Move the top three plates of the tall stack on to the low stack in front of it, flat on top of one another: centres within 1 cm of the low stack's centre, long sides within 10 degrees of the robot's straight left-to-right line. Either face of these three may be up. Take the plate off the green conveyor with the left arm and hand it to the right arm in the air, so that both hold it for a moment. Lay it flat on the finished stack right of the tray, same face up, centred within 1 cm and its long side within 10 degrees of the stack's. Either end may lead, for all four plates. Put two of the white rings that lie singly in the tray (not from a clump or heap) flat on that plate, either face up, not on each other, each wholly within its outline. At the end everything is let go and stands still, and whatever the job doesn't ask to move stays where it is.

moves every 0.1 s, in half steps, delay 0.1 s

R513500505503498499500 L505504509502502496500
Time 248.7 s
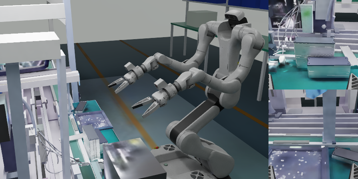C520 R460673727420546462458503591119e608650782 L503668621418542461457501590119e651649676 E500530

R523502512506494496500 L510510517500504494500
R545508521510488491460 L519516536503510488460
R560510527512486488460 L526522546504512484460
R567512532514484486470 L531528550505512483467
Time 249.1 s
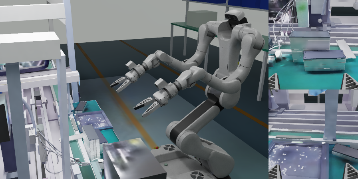C520 R467673731424552459453500588075e607651786 L507671627420549466462502592075e651649674 E500530

R567512530514484486495 L530528554505514483493
R567512532514484488500 L531528554503514482500
R569512531514484488500 L533528551503514482500
R569512533516484487500 L530526552505514483500
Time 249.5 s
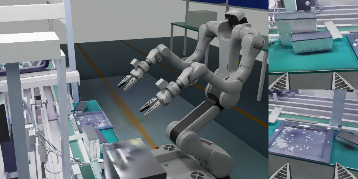C520 R479674736433560457444497583069e606652796 L512677636423558474470503595067e652648672 E500530

R569512533516484487500 L529524549505512483500
R562514548521486487500e430444662 L527526550503514488500
R545510543517492490500e442448628 L519514532503508488500
R553506555520490489500e449442617 L524518530502506484500e515432381
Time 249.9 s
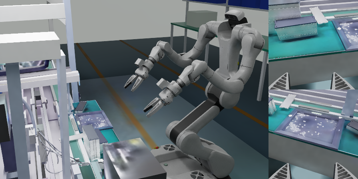C520 R490676738441567454436497576069e600649813 L517681647426565483480502598067e653646668 E500530

R560504558521486487500e456436611 L534522527501508477500e503418378
R560504560520486489500e465434600 L544530536501512472500e494414389
R550502556518486492500 L553534539502512470500e490416405
R553502544516486492500 L555536538502514470500e485422422
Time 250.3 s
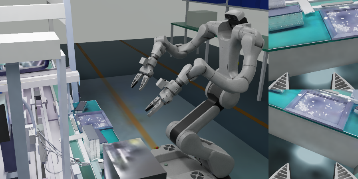C520 R503678746452576456428495569069e593638832 L520685657431572490487501599067e654639655 E500530

R561506536515484489500e481438561 L550532530502512475500e483436443
R557506541517484490500 L535522515500508480500
R552500541515486491500 L513508501499502491500
R559502535515486491500
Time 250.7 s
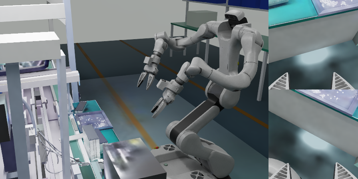C520 R515679752463584459421495561069e590628842 L528691664442582497495500600067e651629646 E500530

R563506537515484489500e490434546 Le502470475
R559504540515484489500e489430543 Le502462468
R554496538515486491500 L497494477
R551496532512486492500 L500498496
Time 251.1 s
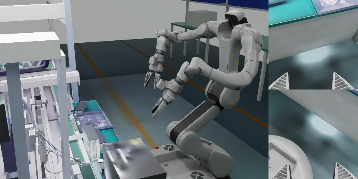C520 R530680759476591465413497550069e588615851 L528690664443582496494501600067e651624642 E500530

R532498522509490495500e495454522 L502504505
R528502522509492495500e495460517 L503504503e501460472
R523492518506492496500 Le502454468
R529494514506492496500 L497492481
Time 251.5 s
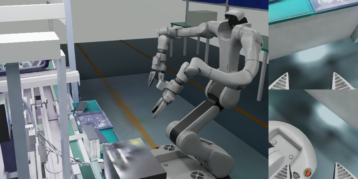C520 R536681763482593469410498544069e587609854 L528692665443582497495500600067e651622641 E500530

R527502518506494496500
R522500516506494496500 L502504510e500468480
R518502514506496496500 L504504506e499460478
R509496510504496500500 L496492488
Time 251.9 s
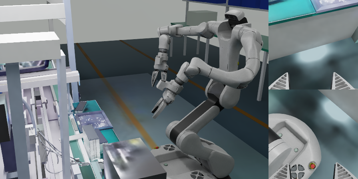C520 R542681765487595471409500540069e586605855 L528691665443582497495500600067e651618638 E500530

R510496508503496499500
R515500511 L503506508
R512502512505496498500 L504506506e497470486
R510502508 Le498468484
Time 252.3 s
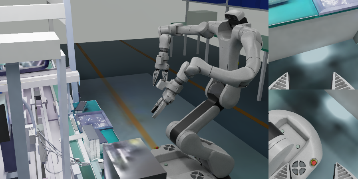C520 R545682767489596473408500538069e586603855 L528691665443582497495500600067e651616637 E500530

R498490499 L496492490
R499494502
L505506504
L503506503
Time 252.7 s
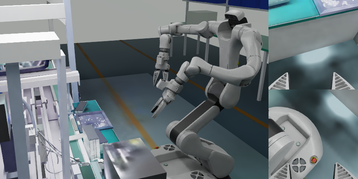C520 R546681768490596474407500537069e586602856 L528691664443582496494501600067e651613635 E500530

hold
hold
B505499499
B510498499
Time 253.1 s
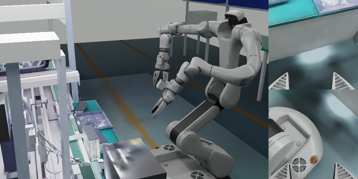C520 R545681768490596474407500537069e585602856 L528691664443582496494501600067e651612635 E500530

B515498499
B519497500
B521496500
B522496500
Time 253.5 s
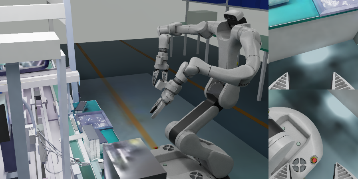C520 R543681767490596474407500537069e583602855 L525691663443582496495501600067e648612634 E500530

B522495500
B522495500
B522495500
B522495500
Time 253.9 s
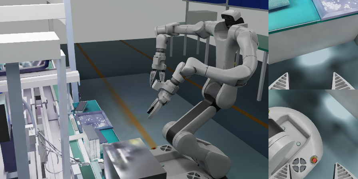C520 R538681765490596474407500537069e578602853 L521691662443582496495501600067e644612633 E500530

B522495500
B522495500
B522495500
B522495500
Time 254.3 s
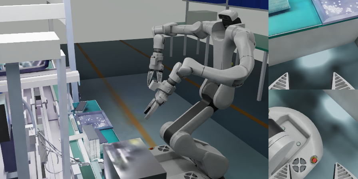C520 R534681764490596474407500537069e574602852 L516691661443582496495501600067e639612632 E500530

B522495500
B522495500
B522495500
B522495500
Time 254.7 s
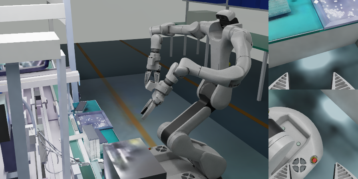C520 R529681763490596474407500537069e569602851 L511691659443582496495501600067e634612630 E500530

B523495500
B523495500
B523495500
B522495500
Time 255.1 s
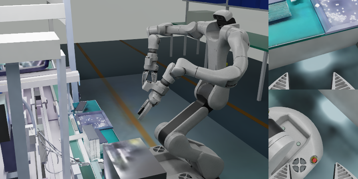C520 R524681762490596474407500537069e564602850 L506691658443582496495501600067e629612629 E500530

B522495500
B522495500
B522495500
B522495500
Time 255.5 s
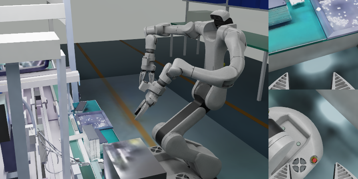C520 R519681761490596474407500537069e559602849 L501691657443582496495501600067e624612628 E500530

B522495500
B522495500
B522495500
B522495500
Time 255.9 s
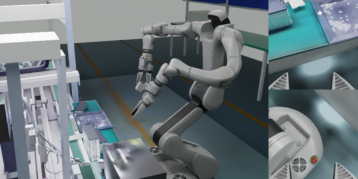C520 R514681759490596474407500537069e554602847 L497691656443582496495501600067e619612627 E500530

B522495500
B522495500
B522495500
B522495500
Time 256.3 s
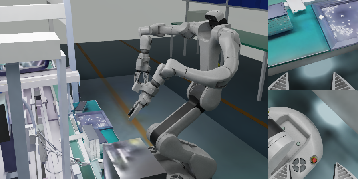C520 R509681758490596474407500537069e549602846 L492691654443582496495501600067e615612625 E500530

B522495500
B522495500
B522495500
B522495500
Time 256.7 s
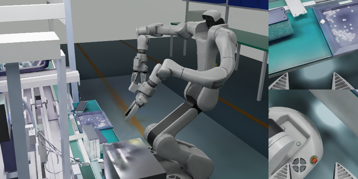C520 R504681757490596474407500537069e544602845 L486691653443582496495501600067e609612624 E500530

B522495500
B522495500
B522495500
B522495500
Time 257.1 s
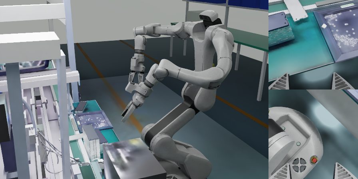C520 R500681756490596474407500537069e540602844 L482691652443582496495501600067e605612623 E500530

B523495500
B523495500
B523495500
B522495500
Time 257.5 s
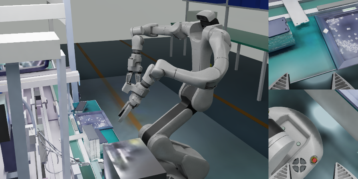C520 R494681754490596474407500537069e534602842 L477691651443582496495501600067e599612622 E500530

B522495500
B522495500
B522495500
B522495500
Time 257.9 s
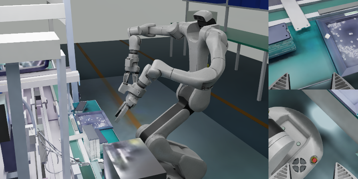C520 R489681753490596474407500537069e529602841 L472691649443582496495501600067e595612620 E500530

B522495500
B522495500
B522495500
B522495500
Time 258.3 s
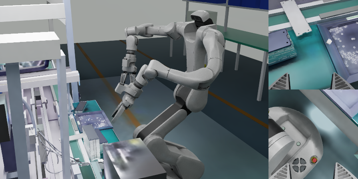C520 R485681752490596474407500537069e525602840 L467691648443582496495501600067e590612619 E500530

B522495500
B522495500
B522495500
B522495500
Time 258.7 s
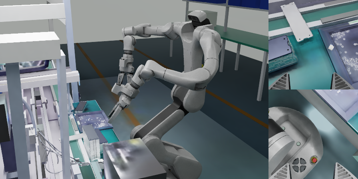C520 R480681751490596474407500537069e520602839 L462691647443582496495501600067e585612618 E500530

B522495500
B522495500
B522495500
B522495500
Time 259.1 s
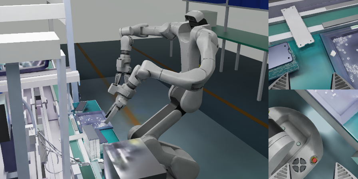C520 R475681749490596474407500537069e515602837 L457691646443582496495501600067e580612617 E500530

B522494500
B522494500
B523495500
B523495500
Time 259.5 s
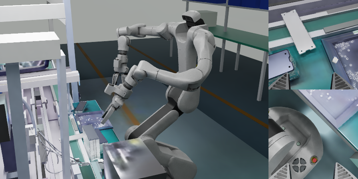C520 R471681748490596474407500537069e511602836 L453691645443582496495501600067e576612616 E500530

B523495500
B522495500
B522495500
B522495500
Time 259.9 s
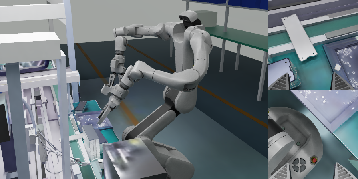C520 R466681747490596474407500537069e506602835 L448691643443582496495501600067e571612615 E500530

B522495500
B522495500
B522495500
B522495500
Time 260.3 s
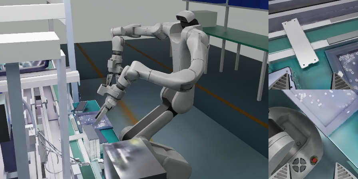C520 R461681746490596474407500537069e501602834 L443691642443582496495501600067e566612613 E500530

B522495500
B522495500
B522495500
B522495500
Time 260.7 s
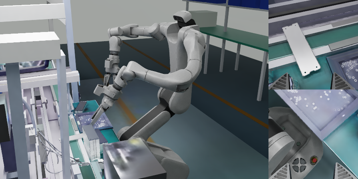C520 R456681745490596474407500537069e496602833 L438691641443582496495501600067e561612612 E500530

B522495500
B522495500
B522495500
B522495500
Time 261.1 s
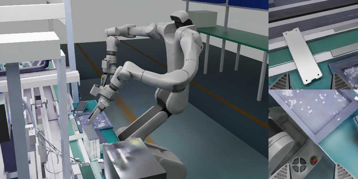C520 R451681744490596474407500537069e491602832 L434691640443582496495501600067e556612611 E500530

B522495500
B523495500
B523495500
B523495500
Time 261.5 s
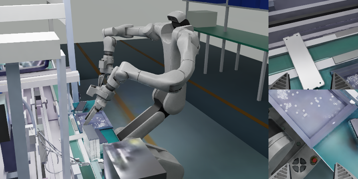C520 R446681742490596474407500537069e486602830 L429691639443582496495501600067e552612610 E500530

B522495500
B522495500
B522495500
B522495500
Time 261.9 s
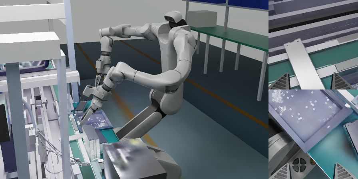C520 R441681741490596474407500537069e481602829 L424691637443582496495501600067e547612608 E500530

B517495500
B512496500
B508497500
B504498500
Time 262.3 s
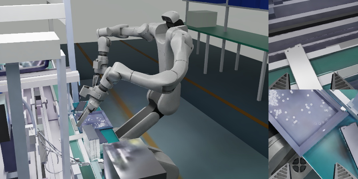C520 R437681740490596474407500537069e477602828 L420691636443582496495501600067e543612608 E500530

hold
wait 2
R502500496502496501500 L498504499499496502500
R500502494503492499500 L496508498499492502500
R496500488506482500500 L495520496498484504500
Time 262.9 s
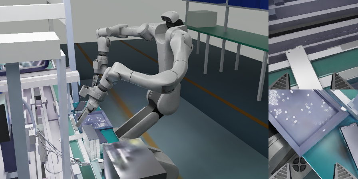C520 R438682740491596475407501536069e476601827 L419691636443582495493501600067e542613608 E500530

R491494481507476503500 L493526497500476506500
R477478467508470508500 L490536498499470508500
R476478464508466508500 L488540497498466510500
R478476458508462506500 L489542500499466508500
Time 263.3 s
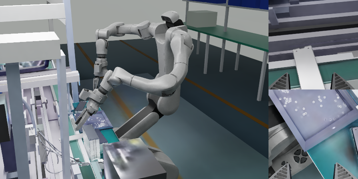C520 R439685739497598481402500519069e470596823 L417696633440579483475502597067e543620612 E500530

R486484462509462504500 L491546501502470510500
R492490473506478502500 L496528500498478504500
R497496477506478502500 L501522503498484499500e516630639
R498504478511468500500e468462463 L515548532505486493500e506600626
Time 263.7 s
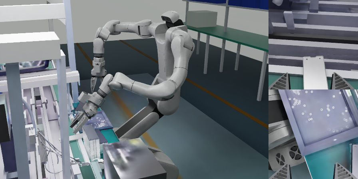C520 R437683734498599487400498496069e462591814 L413698626440572467454503589067e543635625 E500530

R501500468513462501500e462450451 L513546553509494495500
R482484460508466506500 L505518519
R486488470505476504500 L503506499
R496498479504480502500 L502502496e503518529
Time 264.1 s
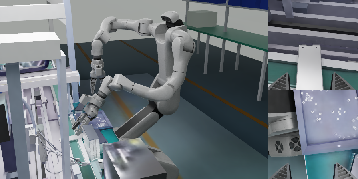C520 R437684730500600495403499476069e457585808 L414704633442575469453500588067e543644637 E500530

R497502481506478500500 L502502496e504520536
R500502480508476501500e481464464 L505508515
R497500481506478500500e482464464
R496496479504480502500 L502498494
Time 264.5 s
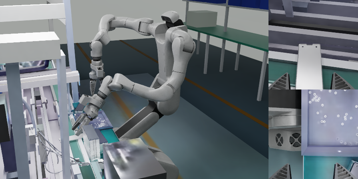C520 R437684727501600500407500463069e454581803 L414704634442575469453500588067e544646641 E500530

R495498487502488501500 L500498494e502514527
R500502496 L500500494e502512527
L502504512
hold
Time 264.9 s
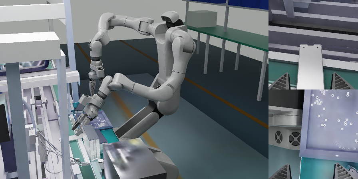C520 R437683725500600501410501457069e453578800 L414704633442575468452500588067e544648643 E500530

L502500496
L502500496
hold
hold
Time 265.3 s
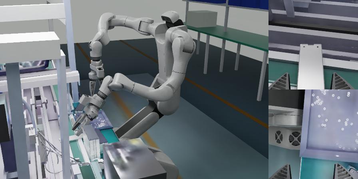C520 R437684725500600501410501457069e453578800 L414704633442575468452501588067e544648643 E500530

hold
hold
L497506497
L495512496
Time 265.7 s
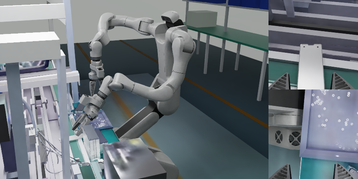C520 R437684725500600501410501457069e453578800 L414704633442575468452500588067e544648644 E500530

L492520492
L490524492e496504516
L494524493e498508521
L499526508
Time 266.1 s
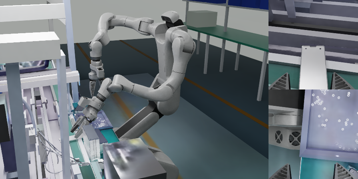C520 R437684725500600501410501457069e453578800 L413707631442574467452501588067e543648644 E500530

L502522505
L502514501
L502510501e502506516
L501508498e501508518
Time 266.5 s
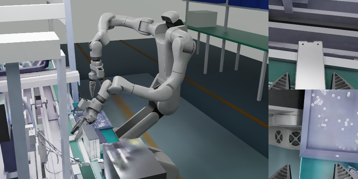C520 R437684725500600501410501457069e453578800 L413710631442574467452501588067e544649646 E500530

L501506507501500498460
L502504505500500500460
L502504501500500500460
L503504499500500500460
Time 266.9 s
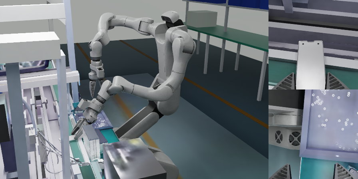C520 R437684725500600501410501457069e453578800 L412710632442575468452500588048e544650648 E500530

L503504499500500500460
L503502499500500500460
L502502501
L502504501
L502494501
L500486500
L498468506
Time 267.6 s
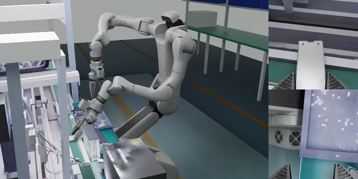C520 R437684725500600501410501457069e453578800 L413710632442575468452501588048e544650648 E500530

L490448513
L484426522e469498539
L481416525e460496548
L484444522
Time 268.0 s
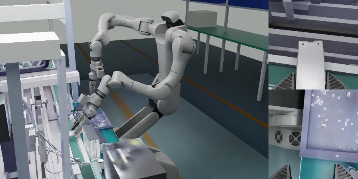C520 R437684725500600501410501457069e453578800 L412701633443575468452501588048e541650652 E500530

L491474511
L498492499
L499494497
L499494497
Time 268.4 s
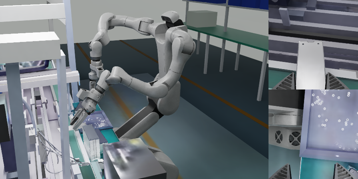C520 R437684725500600501410501457069e453578800 L411696636442575468453500588048e538649655 E500530

L499494497
L499496497
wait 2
L501496507500504500490
L507496514500510500490
L515492532500520500490
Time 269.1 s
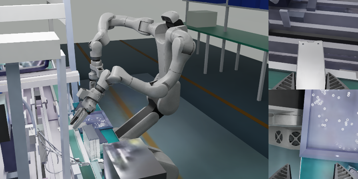C520 R437684725500600501410501457069e453578800 L411695636441575469454501589048e539649655 E500530

L523492549501528498490
L528490562501536498490
L531490565500540500490
L536492548496538500490
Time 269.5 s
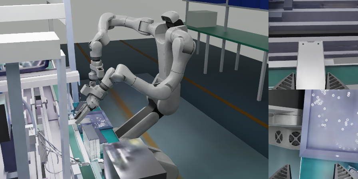C520 R437684725500600501410501457069e453578800 L416692649435575485477499597048e544648645 E500530

L538492549496538498490
L536494554498540499490
L532492548498540499490
L532496553498540499490
